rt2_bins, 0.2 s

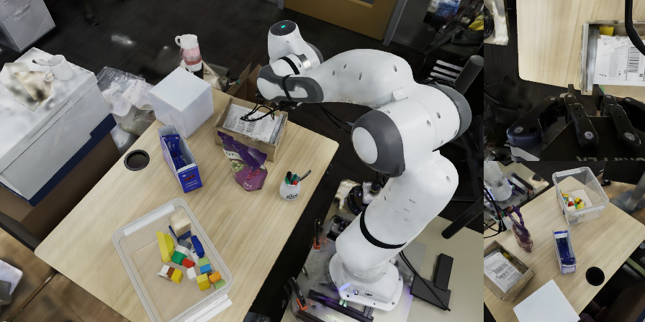R 389 -345 205, -8 -9 -99, 99 8 -9, 31. Camera 144 478 1163, 25 -49 -83, -89 -45 0

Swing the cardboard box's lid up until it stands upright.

0 130 122 124 128 128 128 166
